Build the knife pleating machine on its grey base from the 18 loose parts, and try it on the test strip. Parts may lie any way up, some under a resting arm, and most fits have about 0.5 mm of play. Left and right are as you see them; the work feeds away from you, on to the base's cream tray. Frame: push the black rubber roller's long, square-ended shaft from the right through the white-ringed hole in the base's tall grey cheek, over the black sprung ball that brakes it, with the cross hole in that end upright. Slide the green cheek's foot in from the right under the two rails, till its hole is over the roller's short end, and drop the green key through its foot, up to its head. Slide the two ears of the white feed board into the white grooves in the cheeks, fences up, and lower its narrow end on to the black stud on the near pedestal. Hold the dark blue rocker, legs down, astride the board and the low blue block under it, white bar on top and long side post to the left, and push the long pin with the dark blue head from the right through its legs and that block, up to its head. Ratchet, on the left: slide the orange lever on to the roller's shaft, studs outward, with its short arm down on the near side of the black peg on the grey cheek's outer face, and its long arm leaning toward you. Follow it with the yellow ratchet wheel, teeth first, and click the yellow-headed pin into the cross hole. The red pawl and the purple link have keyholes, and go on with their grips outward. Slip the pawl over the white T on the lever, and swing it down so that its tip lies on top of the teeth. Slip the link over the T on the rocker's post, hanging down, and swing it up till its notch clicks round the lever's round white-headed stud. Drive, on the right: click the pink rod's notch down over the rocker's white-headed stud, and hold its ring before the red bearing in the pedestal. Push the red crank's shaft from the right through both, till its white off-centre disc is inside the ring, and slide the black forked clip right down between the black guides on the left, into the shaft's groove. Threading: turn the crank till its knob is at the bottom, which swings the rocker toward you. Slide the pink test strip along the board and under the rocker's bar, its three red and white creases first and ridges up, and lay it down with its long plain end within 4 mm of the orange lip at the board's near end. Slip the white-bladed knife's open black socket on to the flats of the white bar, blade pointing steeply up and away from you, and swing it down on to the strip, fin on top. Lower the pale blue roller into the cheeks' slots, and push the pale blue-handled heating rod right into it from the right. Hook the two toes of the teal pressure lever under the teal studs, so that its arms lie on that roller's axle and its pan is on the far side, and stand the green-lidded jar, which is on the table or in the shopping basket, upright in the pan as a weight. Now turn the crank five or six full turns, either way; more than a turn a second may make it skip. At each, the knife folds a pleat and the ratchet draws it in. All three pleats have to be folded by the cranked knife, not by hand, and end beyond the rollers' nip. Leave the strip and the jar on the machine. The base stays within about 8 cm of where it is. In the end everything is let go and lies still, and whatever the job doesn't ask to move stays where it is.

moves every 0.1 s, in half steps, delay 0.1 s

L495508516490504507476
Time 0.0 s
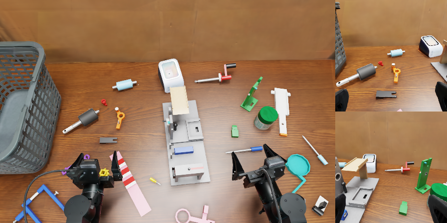C560 R557669316478505597597500522098 L442671314496511599600499504098

L488516531479508515476
L486524543467514522489
L493506548469522528500
L495490556476528529500
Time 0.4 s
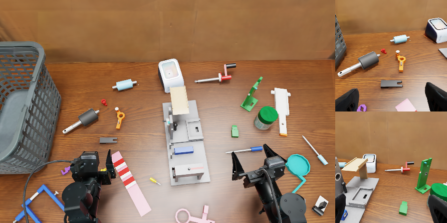C560 R557669316478505597597500522098 L438679320496531595600505502074

L493490560476530531500
L491492561474530533500
L489490563476530533500
L485492563476528533500
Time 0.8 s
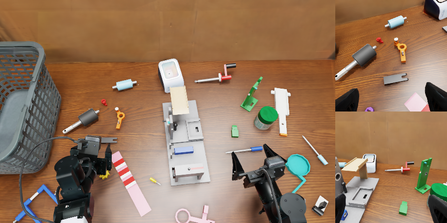C560 R557669316478505597597500522098 L436683328503551586598516488074

L481496563474528533500
L481494565476528535500
L478492567476526535500
L476496567476524535500
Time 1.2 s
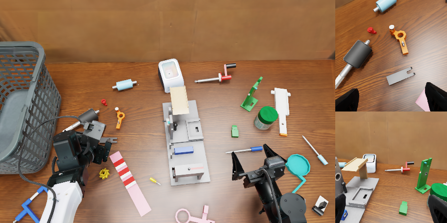C560 R557669316478505597597500522098 L434688336505570571593523470074

L472498570474524535500
L474502570474524535500
L474502570474524535500
L474504570474524535500
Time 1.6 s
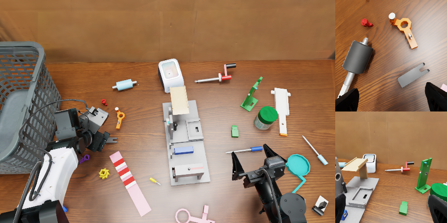C560 R557669316478505597597500522098 L430692345502584554585527455074

L474504572472524536500
L472506572472524536500
L472506572472524536500
L477500553485518527500
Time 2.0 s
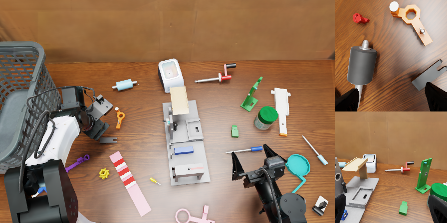C560 R557669316478505597597500522098 L427695354495593535575527440074

L479500549487516525500
L482500543483516523500
L483502549483516523500
L488502537491512517500
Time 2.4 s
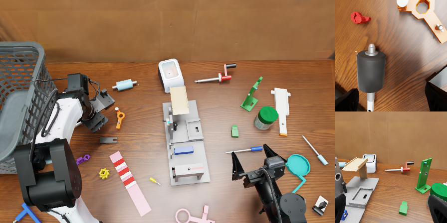C560 R557669316478505597597500522098 L424697359488596525568526431074

L488498533493510514500
L490496531493510512500
L492500534493510512500
L494502530493510512500
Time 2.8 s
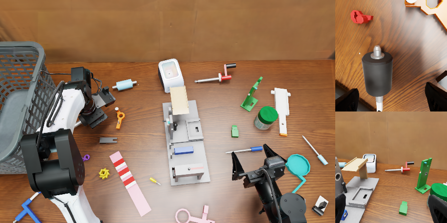C560 R557669316478505597597500522098 L422698362484597519564525427074

L496502530493510512500
L494502530493510512500
L496500528495510510500
L497500522498508508500
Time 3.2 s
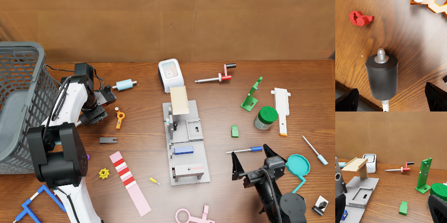C560 R557669316478505597597500522098 L421699365481597515560524424074

L499496518500506506500
L501496514500504504500
L501496514
L503498514
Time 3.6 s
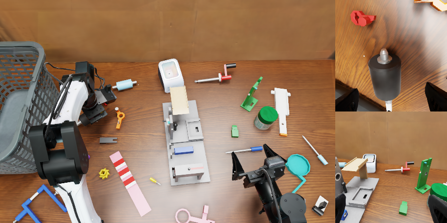C560 R557669316478505597597500522098 L421699366479597514559524423074

L503498510
L502498506
hold
hold
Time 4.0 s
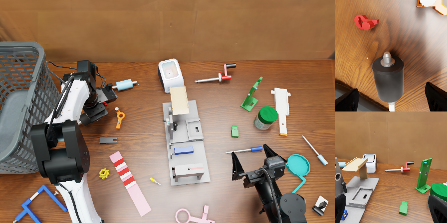C560 R557669316478505597597500522098 L421699367479597515558525422074

hold
hold
L492520504502500500500
L486536509504498498500
L484542507
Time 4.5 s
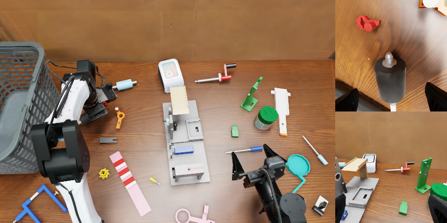C560 R557669316478505597597500522098 L421699370478596518557528423074

L488550493
L487550489494498496500
L485546487496498496500
L485538485
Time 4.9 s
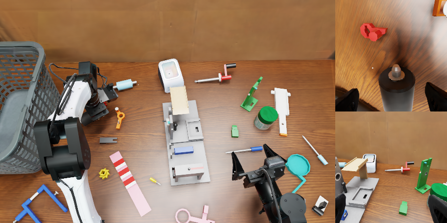C560 R557669316478505597597500522098 L420704371478596519557528423074

L487534483494498496500
L487534485494498498500
L487536487
L487536487
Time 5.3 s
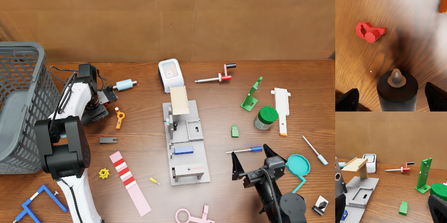C560 R557669316478505597597500522098 L420707372478596519557528423074

L487534485496496496500
L489530483496496496500
L489524481496496496500
L491520480496498496500
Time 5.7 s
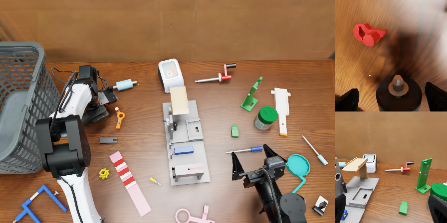C560 R557669316478505597597500522098 L419709372478596519557528423074

L491520482496498496500
L491518482496496496500
L491518484496496496500
L493514486
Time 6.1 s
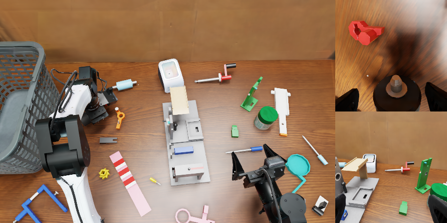C560 R557669316478505597597500522098 L418710370478596517557527423074

L500508492
L504504496
L504500500
hold
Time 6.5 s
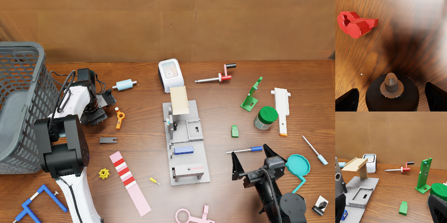C560 R557669316478505597597500522098 L418711369479596516558526423074

hold
hold
hold
L500500500500500502471
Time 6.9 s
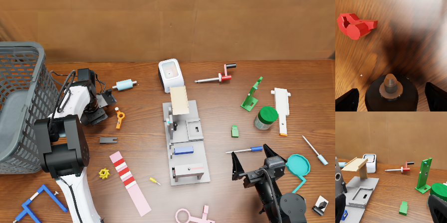C560 R557669316478505597597500522098 L418711369479596516558525423074

L500500500500500502471
L500498500500500502486
L500498500500500500495
L500498500500500500495
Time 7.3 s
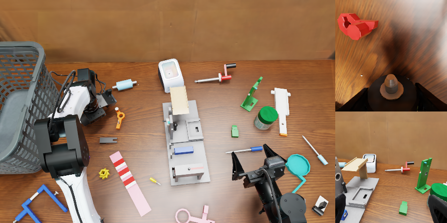C560 R557669316478505597597500522098 L418712370479596516558526423050

L500498500500500500495
L500498500500500500505
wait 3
R499494512488496505460 L500482500500500500490
R497490526479492511460 L500462500
R494476536469488516460 L500446502
R488456539471484522477 L499428510506500502490
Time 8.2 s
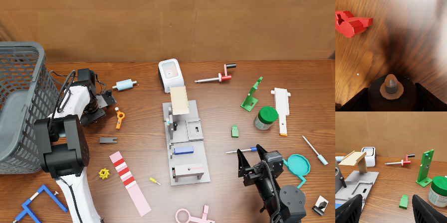C560 R558672320477519595597505523048 L419711367480597512558521422050

R486448535477482523488 L523420515508502502490
R486454531479484521500 L547412516510506499490
R483460527481484519500 L567410512510506497490
R485462519489488515500 L561412521514506499490
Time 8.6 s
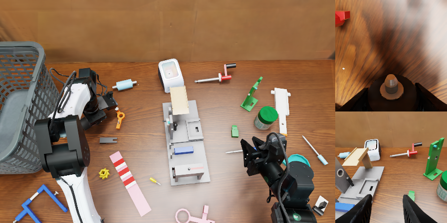C560 R557669325469533589595518526037 L423709362482598503557513419050

R489462521489488515500 L559402523518506499490
R491462525487490515500 L559396517518506501490
R492458530483490517500 L567390508518508501490
R491462523491492513500 L549402519520506503490
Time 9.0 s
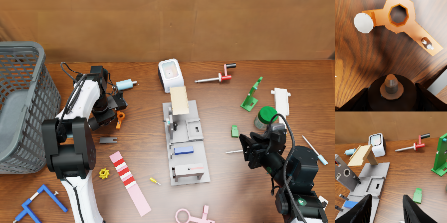C560 R556667328463541583592528527037 L434703360484599501554510416050

R493460522493490514500 L549400515522506503490
R495464524487490515500 L553400509520508505490
R494456530485490517500 L562392499520510505490
R493460524493492512500 L549404509520508505490
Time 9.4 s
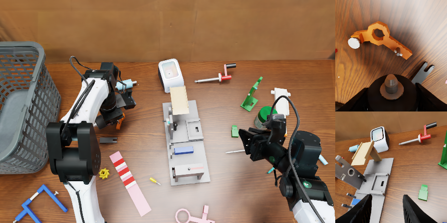C560 R555667332457549576589537526037 L443696357484599502549509414050

R493458524493490512500 L545402510524508507490
R493462526487490513500 L546402506525508509490
R494460532483490515500 L554394495525510513490
R495462524493492510500 L542406502523510509490
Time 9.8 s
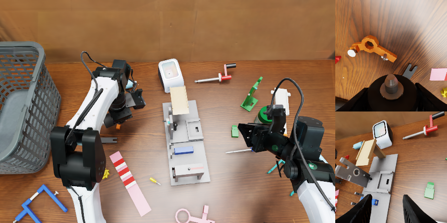C560 R555665335452555568586545524037 L452689355482598504544512411050

R495462526495490512500 L544406504526510509490
R495462526489490513500 L548406499527512511490
R496462534485488515500 L554398493529512512490
R495462526495490510500 L544410500526510509490
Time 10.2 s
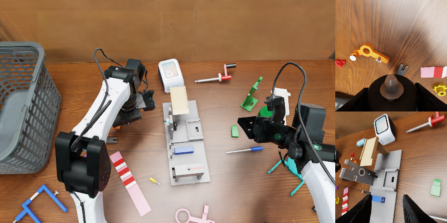C560 R554663339446559560582554520037 L461683352479597509536516408050

R495462526497490510500 L546410502528510508490
R495464526491488513500 L550412495530512508490
R496462536487488513500 L560406491533514510490
R498468528495490510500 L546414496530512506490
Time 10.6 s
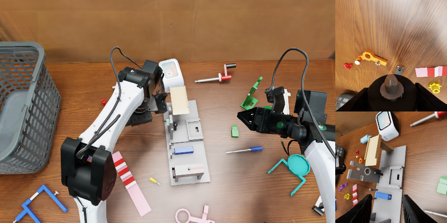C560 R553661342441563550578561516037 L471678349476596516527523407050

R498464528497490510500 L546422494528510506490
R498464528491488513500 L552426493530512508490
R498464536489488515500 L561422489534514508490
R498470530497490510500 L548424493530510504490
